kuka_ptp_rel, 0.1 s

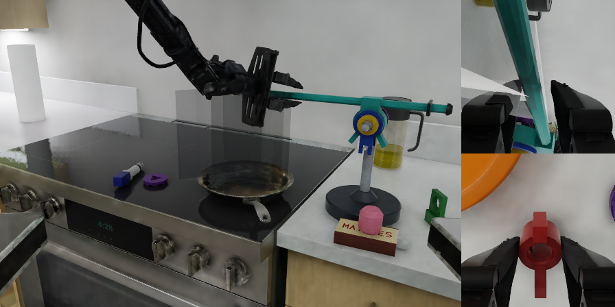R joints -38 51 -3 2 42 -171, 364 -578 20, -1 1 -100, 75 66 0, 33. L joints -32 45 -6 43 -36 -120, 530 -126 238, 56 -80 -21, 11 -18 98, 24. Camera -290 7 397, 94 0 -33, 0 -100 0

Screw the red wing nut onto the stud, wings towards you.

R: PTP_REL {A1 1.67, A2 -4.97, A3 8.47, A4 1.05, A5 -8.80, A6 0.66}
R: GRIP(18.9)
L: GRIP(23.7)
